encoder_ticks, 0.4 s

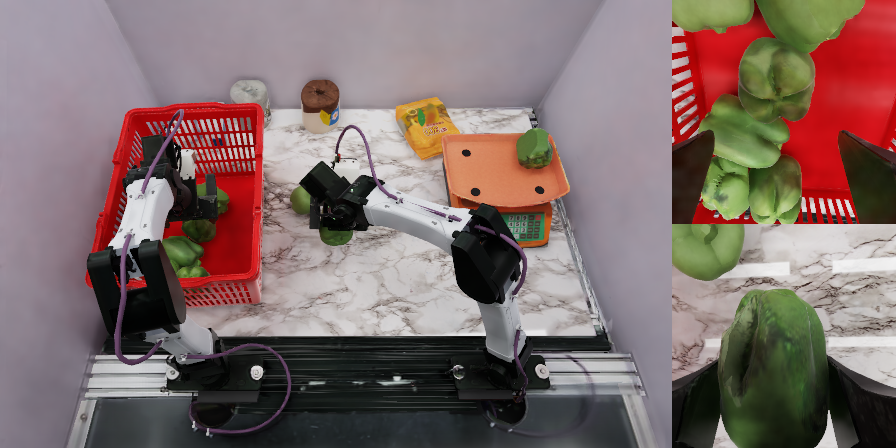R joints 51 118 96 -42 22 47, 331 44 98, 54 8 -84, 0 -100 -9, 76. L joints 13 91 68 -44 1 6, 328 383 120, 39 7 -92, 11 -99 -3, 100. Camera -159 45 959, 49 0 -87, 0 -100 0
2628,3392,3140,1575,2302,2584,76,2197,3078,2823,1548,2063,2118,100

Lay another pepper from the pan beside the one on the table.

2713,3533,3231,1656,2359,2649,35,2197,3078,2823,1548,2063,2118,101
